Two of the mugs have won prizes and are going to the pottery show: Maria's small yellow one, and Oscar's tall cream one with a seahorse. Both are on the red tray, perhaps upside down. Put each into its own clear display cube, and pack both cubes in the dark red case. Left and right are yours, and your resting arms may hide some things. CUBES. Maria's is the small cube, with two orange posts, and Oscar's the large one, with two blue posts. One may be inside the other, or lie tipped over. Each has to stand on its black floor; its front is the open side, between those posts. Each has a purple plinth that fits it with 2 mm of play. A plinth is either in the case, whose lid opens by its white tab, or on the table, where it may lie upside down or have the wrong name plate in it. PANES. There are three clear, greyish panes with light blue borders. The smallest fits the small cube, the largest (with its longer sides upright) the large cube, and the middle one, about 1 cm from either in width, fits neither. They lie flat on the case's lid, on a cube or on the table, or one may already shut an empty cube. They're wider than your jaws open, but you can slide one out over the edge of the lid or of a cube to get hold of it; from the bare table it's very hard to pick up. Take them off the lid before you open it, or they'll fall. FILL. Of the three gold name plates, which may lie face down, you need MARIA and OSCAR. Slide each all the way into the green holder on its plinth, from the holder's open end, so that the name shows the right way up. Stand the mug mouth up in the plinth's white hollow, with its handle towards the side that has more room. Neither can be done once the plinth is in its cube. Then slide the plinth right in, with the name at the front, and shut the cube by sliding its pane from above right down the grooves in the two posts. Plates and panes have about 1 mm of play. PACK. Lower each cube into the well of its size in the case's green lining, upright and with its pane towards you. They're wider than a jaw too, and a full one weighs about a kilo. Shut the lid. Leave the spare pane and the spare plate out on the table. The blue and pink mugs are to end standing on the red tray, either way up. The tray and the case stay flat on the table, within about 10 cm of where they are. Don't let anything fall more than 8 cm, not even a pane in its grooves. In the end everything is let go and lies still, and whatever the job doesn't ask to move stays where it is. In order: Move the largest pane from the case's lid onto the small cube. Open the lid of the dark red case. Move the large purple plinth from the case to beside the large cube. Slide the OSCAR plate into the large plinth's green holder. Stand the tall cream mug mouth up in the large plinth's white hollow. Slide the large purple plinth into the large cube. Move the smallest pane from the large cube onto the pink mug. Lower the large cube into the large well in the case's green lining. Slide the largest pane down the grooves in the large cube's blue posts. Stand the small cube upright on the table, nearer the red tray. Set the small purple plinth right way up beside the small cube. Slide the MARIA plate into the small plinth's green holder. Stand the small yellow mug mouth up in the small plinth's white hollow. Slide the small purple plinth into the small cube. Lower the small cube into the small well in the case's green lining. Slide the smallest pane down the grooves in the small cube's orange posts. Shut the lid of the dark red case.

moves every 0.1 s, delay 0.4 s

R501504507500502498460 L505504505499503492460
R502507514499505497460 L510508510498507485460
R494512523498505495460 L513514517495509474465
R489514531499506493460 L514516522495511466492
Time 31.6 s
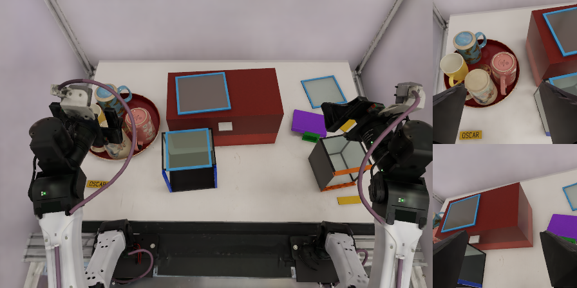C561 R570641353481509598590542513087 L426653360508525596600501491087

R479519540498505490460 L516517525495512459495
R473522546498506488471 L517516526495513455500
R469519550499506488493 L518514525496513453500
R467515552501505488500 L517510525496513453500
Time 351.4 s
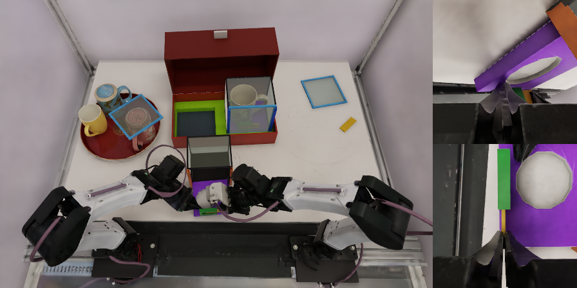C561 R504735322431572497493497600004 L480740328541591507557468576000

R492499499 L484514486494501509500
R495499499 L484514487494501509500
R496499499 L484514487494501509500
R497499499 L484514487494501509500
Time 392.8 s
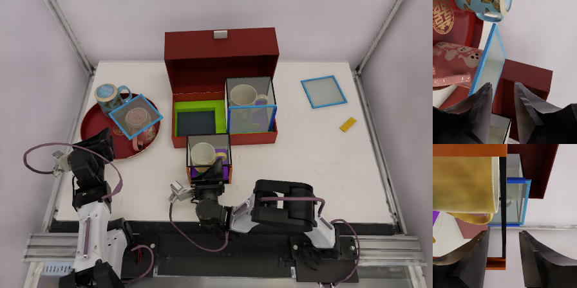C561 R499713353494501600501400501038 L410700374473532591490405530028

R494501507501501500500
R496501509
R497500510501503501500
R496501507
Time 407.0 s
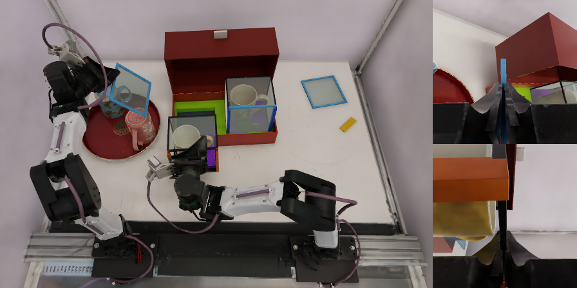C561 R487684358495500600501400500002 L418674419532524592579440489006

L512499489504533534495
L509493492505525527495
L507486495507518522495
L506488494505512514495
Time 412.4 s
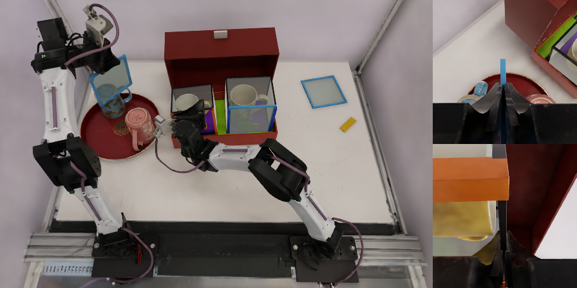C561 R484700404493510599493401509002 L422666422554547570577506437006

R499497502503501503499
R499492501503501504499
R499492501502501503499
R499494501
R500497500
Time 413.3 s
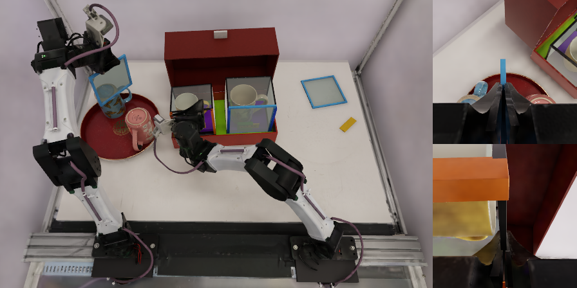C561 R483701404495506600496400506002 L422666422554547570577506437006

R499510500
R498513500499499498499
R498515500
R498513500
R498512501499499500499
R498510502
R500508503499499502499
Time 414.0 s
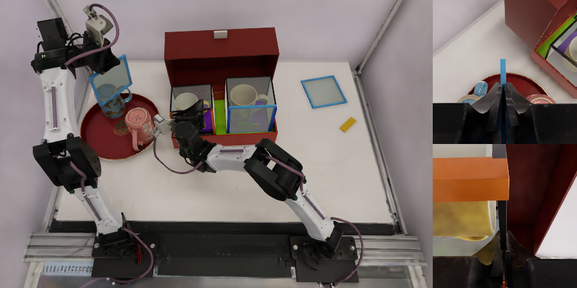C561 R483702404495506600496400506002 L422666422554547570577506437006

R501508504
R500507502
R499507502
R499507502
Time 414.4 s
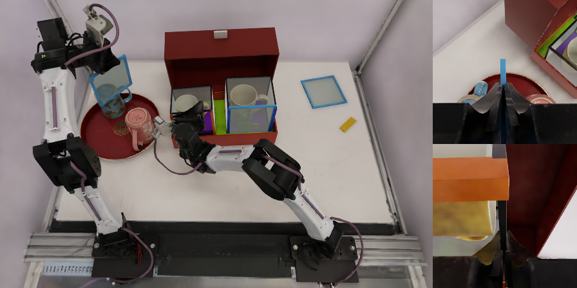C561 R483704404495506600495400506002 L422666422554547570577506437006

R499507502
R499507502
R499507502
R500505502
R500504502
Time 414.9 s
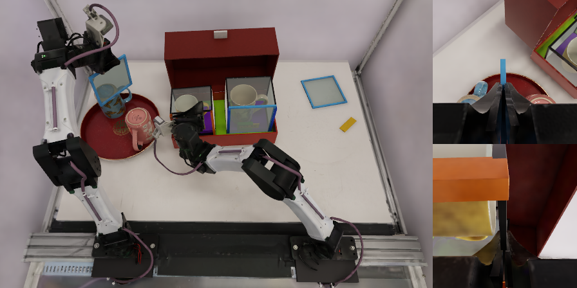C561 R483704404495506600496400506002 L422666422554547570577506437006

R500502501
R500502500
R499502499
R500502499
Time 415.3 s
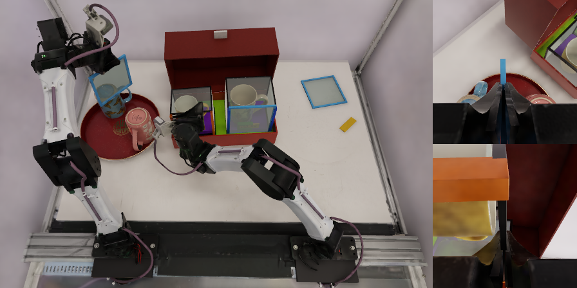C561 R483705405495507600497400507002 L422666422554547570577506437006

R502503499502500503499
R505505499503501505499
R506508496506501506499
R506510494508501507499
R504510493507501505499
R503510493506500502499
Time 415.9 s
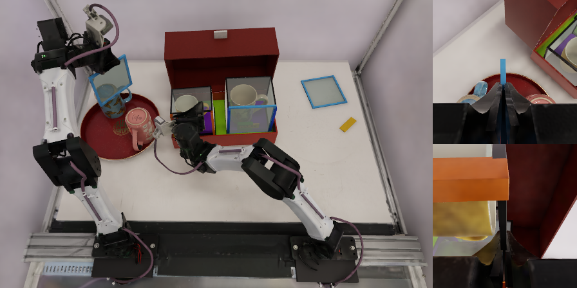C561 R483705405494507600497400507002 L422666422554547570577506437006

R502511494505500500499
R502512494504500500499
R501513493503500499499
R502510494
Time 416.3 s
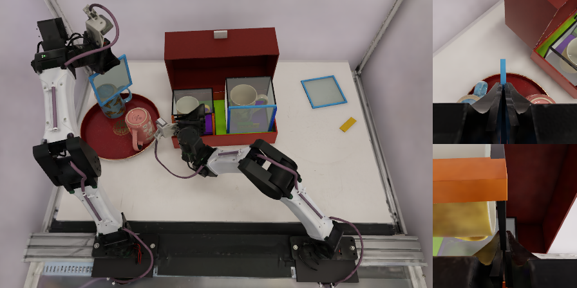C561 R484707404495501600502400502002 L422666422554547570577506437006

R501507495
R501506496
R501506496
R501506496
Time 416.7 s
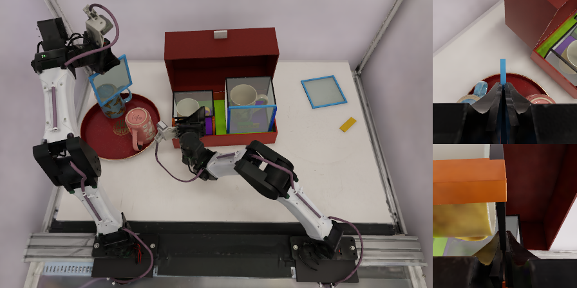C561 R484710403495498600503400498002 L422666422554547570577506437006

R501506496
R501505497
R501505498
R501505499499500497499
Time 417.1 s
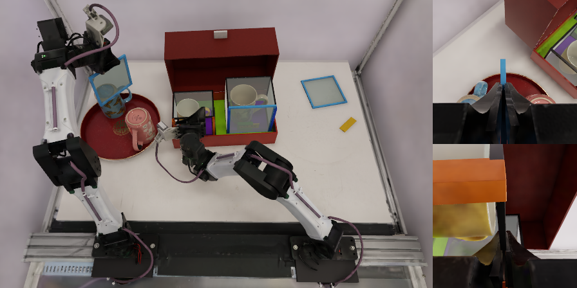C561 R484710403495497600503400498002 L422666422554547570577506437006

R501505499499500497499
R501504499
R501504500
R500504500
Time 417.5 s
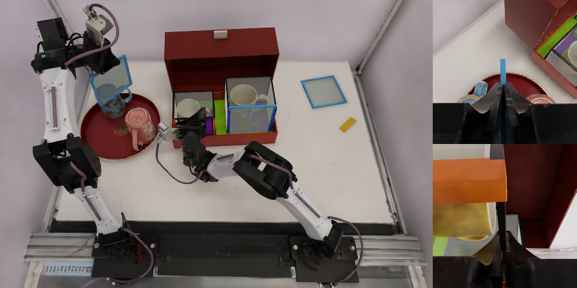C561 R485710403495496600504400496002 L422666422554547570577506437006

R500504500
R500504500
R500504500499500499521
R500503500499500499521
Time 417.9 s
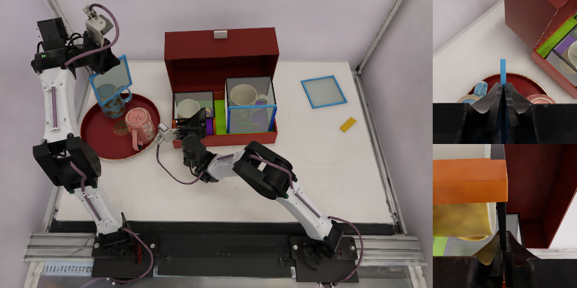C561 R485710403495496600503400496002 L422666422554547570577506437006

R500504500499500499518
R500508500497500496500
R500510500496500494500
R499510500496500494500
R500510501496500495500
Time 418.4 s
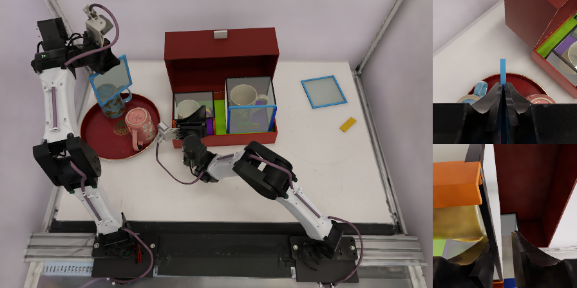C561 R485709402495494600506400494021 L422666422554547570577506437006

R500508500497500496500
R500506500498500497500
R500504500
R500502500
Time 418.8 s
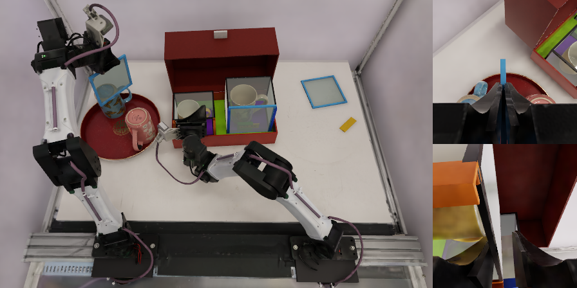C561 R485709402495494600505400495022 L422666422554547570577506437006

hold
hold
hold
R501491492501501502500
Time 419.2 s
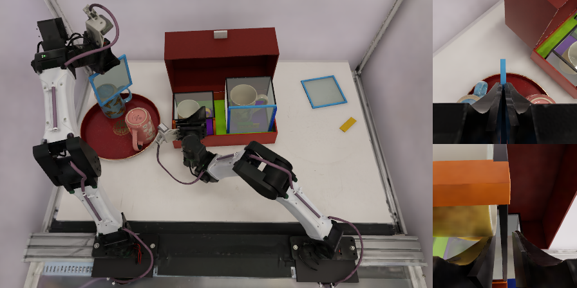C561 R485711403495497600502400497022 L422666422554547570577506437006

R502483485502501504500
R502484472502501504500
R503482462502501505500
R503482455502501510500
R504485453502501514500
R508487464499500527500
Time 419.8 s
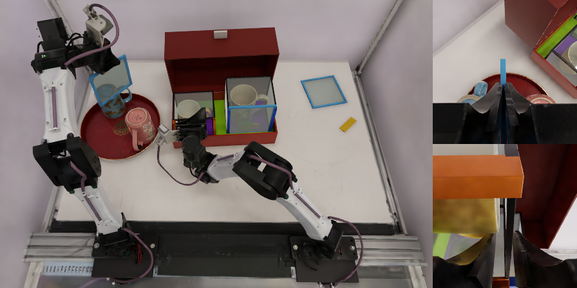C561 R485712401495498600500400498022 L422666422554547570577506437006

R511488475496498538500
R515485488494497549500
R516483496492497554500 L501499500
R511488498491494555500 L512497491500505499495
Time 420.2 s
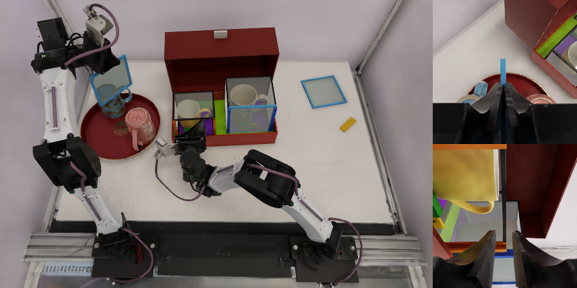C561 R484711388492499600504400499022 L422666422554547570577506437006

R507495499489492554500 L524494483501510497495
R504502498487490553500 L541494474500516496495
R501504497485489552500 L556492467501521495495
R500502496483489552500 L568487461502526495495
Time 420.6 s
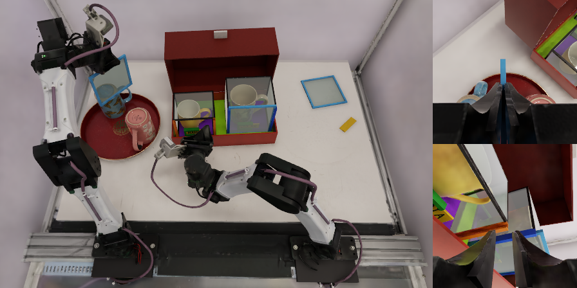C561 R488707382490501599543410505022 L422666422554547570577506437006

R499500495482489552500 L573486458503529495495
R499500494480490552500 L574487457502530494495
R498501494478491551500 L573491456501530494495
R498502493476492550500 L572495459500530494495
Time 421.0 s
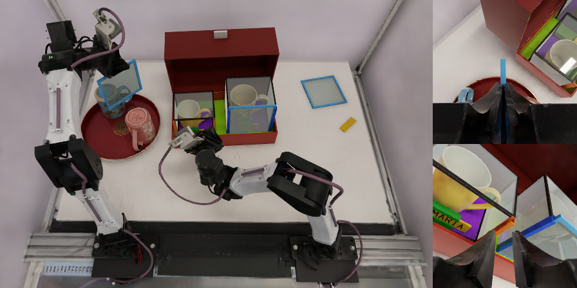C561 R491707381480506598582447520022 L435667416565546561568502426006

R498502493474493549500 L571497462499530494495
R499502492473494548500 L571495462500530494495
R498501491471494548500 L570494463500530494495
R499501491470495547500 L562501472502526494495
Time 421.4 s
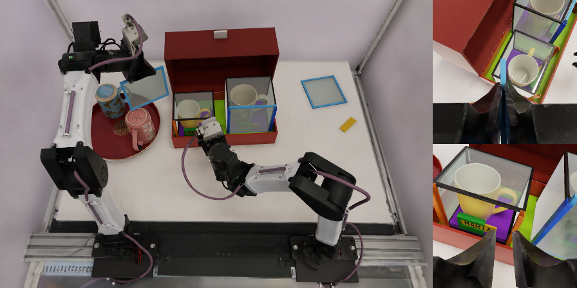C561 R491706380470510595595489531022 L455665408579542544548501412006

R499501491469496546500 L553509479503523494495
R500500491468497545500 L531520487500514496495
R500500491467498544500 L514528494499507499495
R500499492469499540500 L503524499498503500495
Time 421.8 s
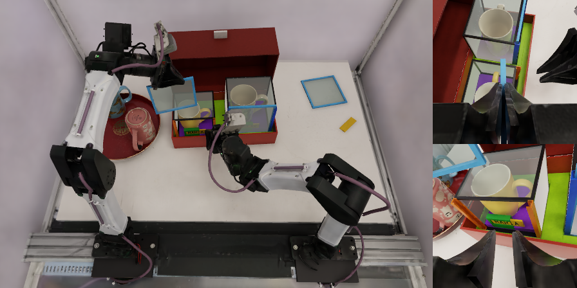C561 R492705379460517590587539531022 L477664397590539520522500402006

R501498493472500537500 L501512500
R499501495478501528500 L500500501502502499495
R499504497484502520500 L500499501503502498495
R498503498491501512500 L500499500502502499495
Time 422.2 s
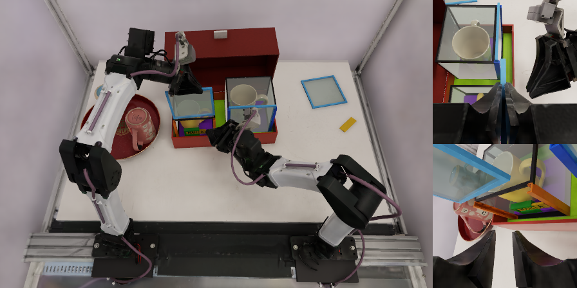C561 R493705377451524584561578513022 L488669392593537507509498400006

R499503499495501507500
R501504500497500503500
R501503501
R501503501 L500500498
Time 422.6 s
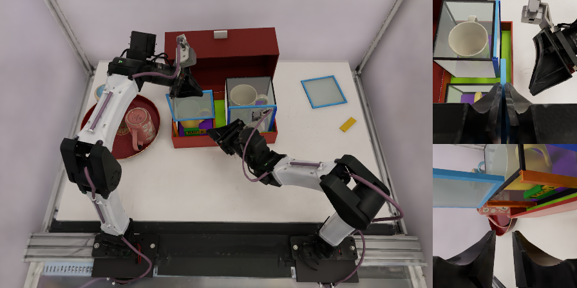C561 R493704376446527580538592494022 L488671393593537507508498400006

R502504502 L500500498
R502504502
R501503501
R500503501
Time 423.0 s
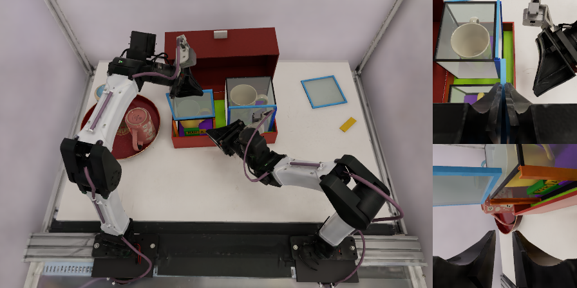C561 R493704376445528579534594490022 L488671393593537507507500400006

R500502501
R499502501
hold
hold
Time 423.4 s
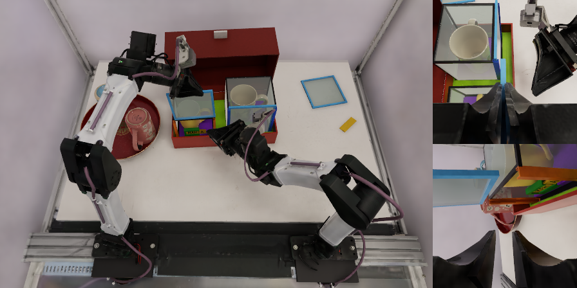C561 R493705376445528579534594490022 L488670392593536506506500400006

hold
R500498500
hold
hold
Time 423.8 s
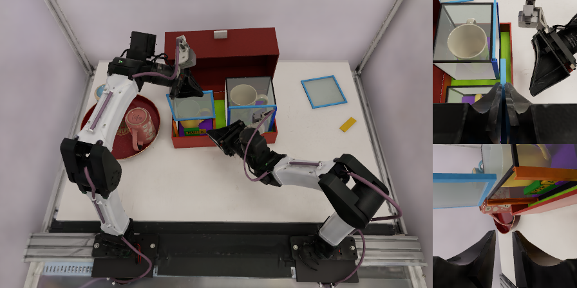C561 R493706376445529579534593490022 L488671392593536505506499400006

hold
hold
hold
hold
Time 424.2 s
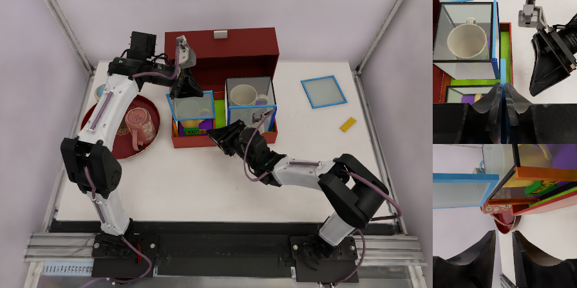C561 R493705376445528579534594490022 L488671392593536505506499400006

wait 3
L498501501499500499495
L495503501
L493504502498500499495
L495504502
L498504501500500499495
L500503499
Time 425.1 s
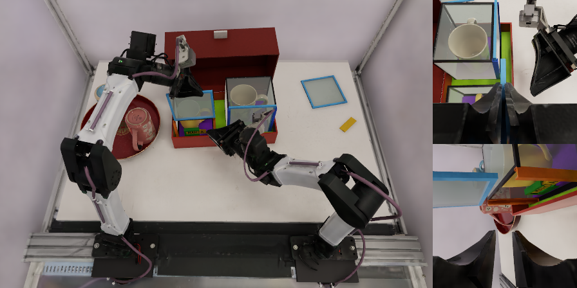C561 R493705376445528579534593490022 L488671392593536506506499400006

L501501498
L501503498
L501504497
L500505497
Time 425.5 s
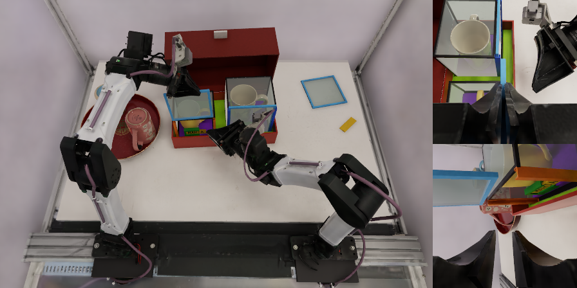C561 R493705376445528579534593490022 L486671394593536506508498400006

L500504496
L500504496
L500504496
L500503496
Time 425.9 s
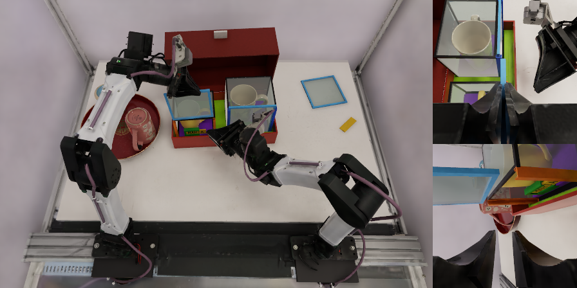C561 R493705376445528579534593490022 L486672394593535507508498400006

L500501496
L500501496
L500501496
L500503496
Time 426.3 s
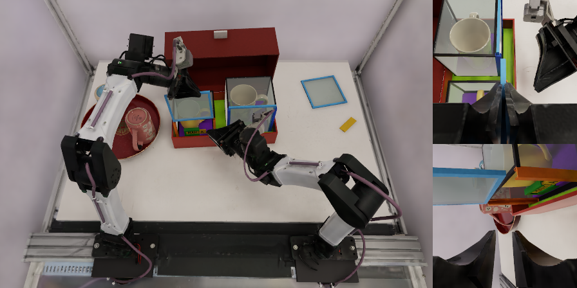C561 R493705376445528579534593490022 L486674394593536506508498400006

L499504496
L498506497
L497504496
L497504497
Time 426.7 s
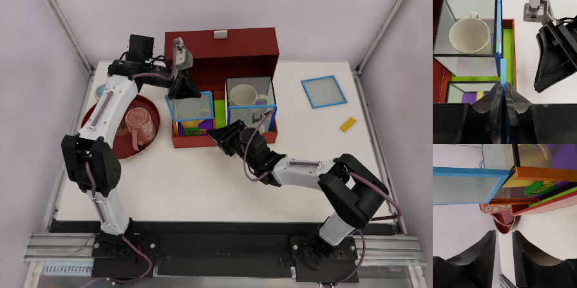C561 R493705376445528579534593490022 L487675394594535505507497400006

L497505497503500500495
L499506496
L500506495
L501505495502500501495
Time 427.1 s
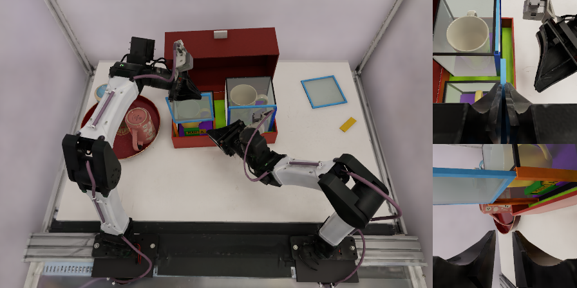C561 R493705376445528579534593490022 L487677394594535505507497400006

L502503494502499502495
L502500494502499502495
L502500494502499502495
L500500495502499502495
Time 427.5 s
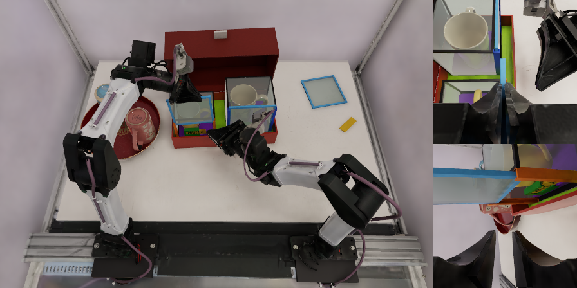C561 R493705376445528579534593490022 L487680394594535504506497400006

L500500496502499502495
L500500496502499502495
L500500496
L499500497
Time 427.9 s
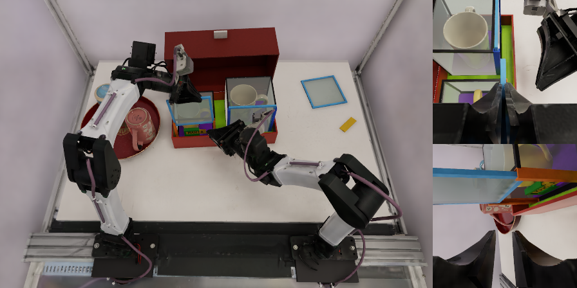C561 R493705376445528579534594491022 L487680394594534505506497400006

L499500498
hold
hold
L499502500
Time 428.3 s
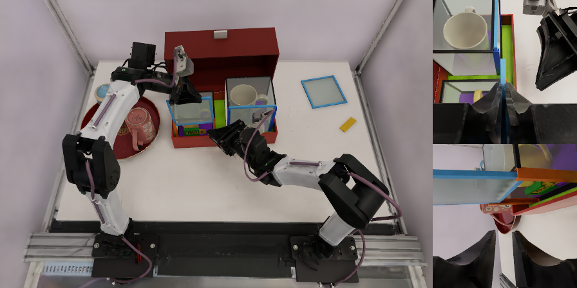C561 R493705376445528579534594491022 L487680393594535505506499400006

hold
hold
hold
hold
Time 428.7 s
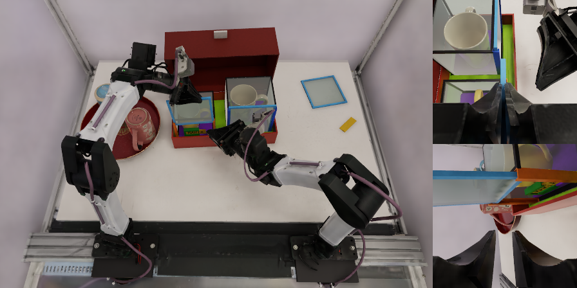C561 R493705376445528579534594491022 L487680393593536506506500400006

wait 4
L502509501497500503495
L505516504494500506495
L507519506495500507495
L508520510496500507495
L505522508498500504495
L504519507501500501495
L502521506
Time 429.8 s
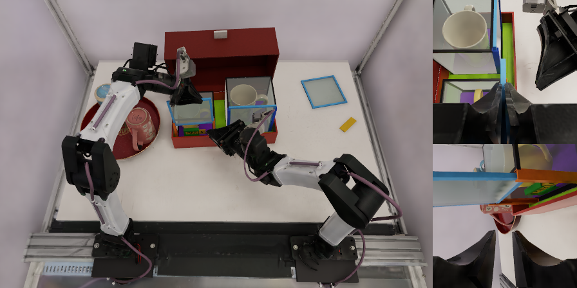C561 R493705376445528579534594491022 L488681393592539506506500400006

L503525506
L503525506
L503525506503500498495
L503526507503500498495
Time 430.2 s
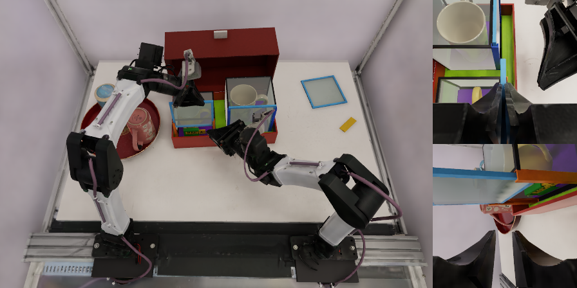C561 R493705376445528579534594491022 L489685394591542505506498400006

L503524507
L504518507502500498495
L504515507
L504513507
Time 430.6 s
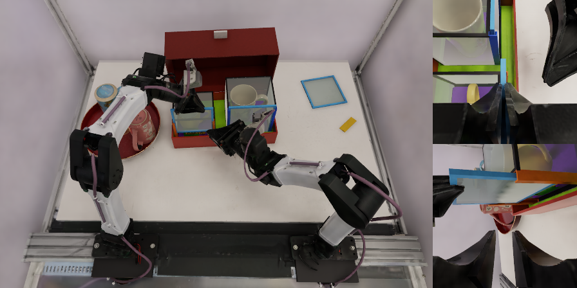C561 R493705376445528579534594491022 L488694393590543505506498400006

L504510507
L503509506501501498495
L503509504
L502512503
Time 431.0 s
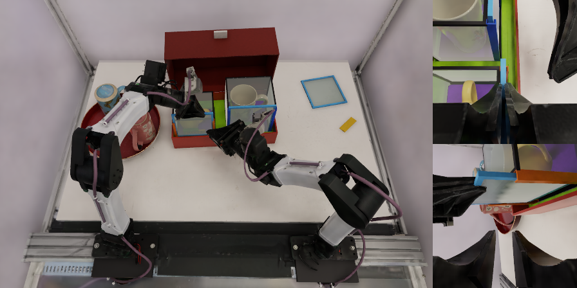C561 R493705376445528579534594490022 L488700393590543506507499400006

L502513502500501498495
L502512501
L503508501
L503506501
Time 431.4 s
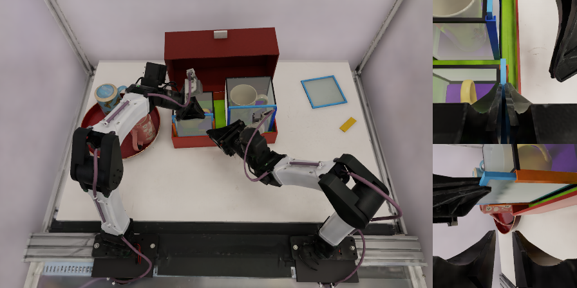C561 R493705376445528579534593490022 L488702393590543506507499400006

L503504501
L503504501
L503504501
L503504501
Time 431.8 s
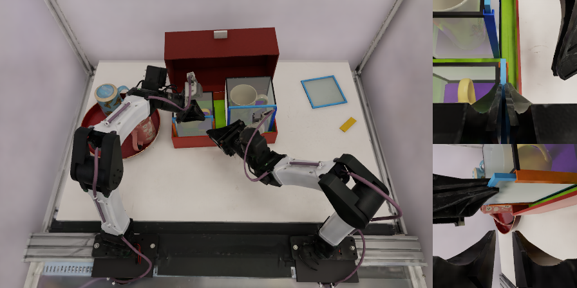C561 R493705376445528579534593490022 L488704393590543506507500400006

L503503501
L502503501
L502502501
L502502501
L503501500
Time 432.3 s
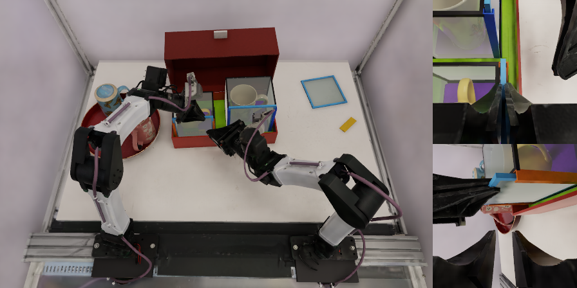C561 R493705376445528579534593490022 L488705393590543506507500400006

L502500500
L502499500
L501498500
L501498500
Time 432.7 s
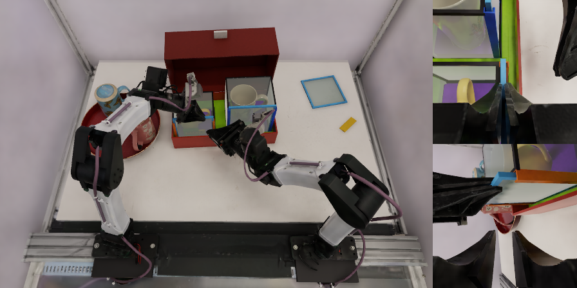C561 R493705376445528579534593490022 L488705393590542506507499400006

L501498500
L501498500
L501497500
L501498500
L501497500
L501498500
L501498500
L501498500
L501498500
L501498500
L501498500500500499521
L501498500500500499521
L500498500500500500519
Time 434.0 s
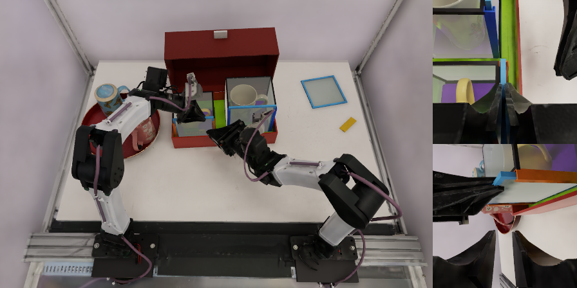C561 R493705376445528579534593490022 L489706393591542505507498400006

L497503502499498503500
L496505502499497504500
L496505503499497504500
L496505503499497504500
L496504503499497504500
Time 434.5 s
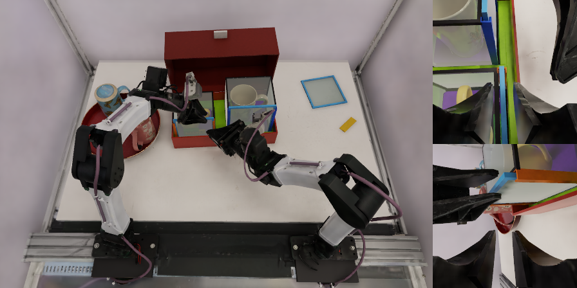C561 R493705376445528579534593490022 L490704393593538503503499400026

L497503503500497503500
L498501503
L499501502
hold
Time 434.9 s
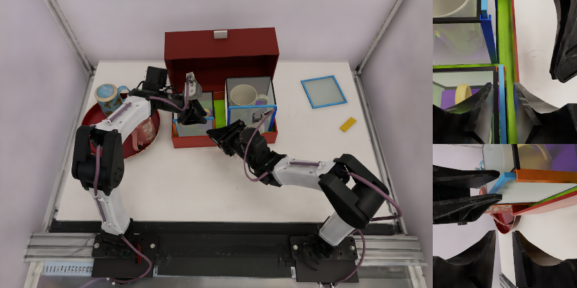C561 R493705376445528579534593490022 L489705393592540503505498400026

hold
hold
hold
R509501495501498494500 L496487497500501498540
